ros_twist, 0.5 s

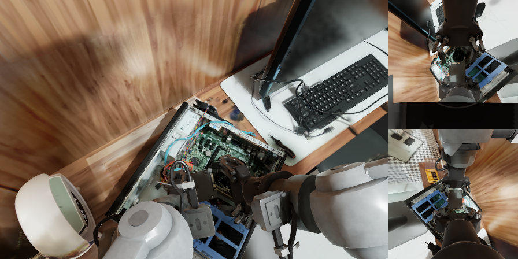R 460 -14 256, 45 25 -86, 88 -29 38, 89. L 491 35 221, 26 -37 -89, -88 30 -38, 69. Camera 396 90 809, 34 -23 -91, -55 -83 1

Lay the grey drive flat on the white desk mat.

right_twist: {linear: {x: 0.020, y: 0.010, z: -0.041}, angular: {x: 0.00, y: 0.00, z: 0.00}}
right_gripper: {position: 0.089}
left_twist: {linear: {x: 0.000, y: 0.000, z: 0.000}, angular: {x: 0.00, y: 0.00, z: 0.00}}
left_gripper: {position: 0.028}
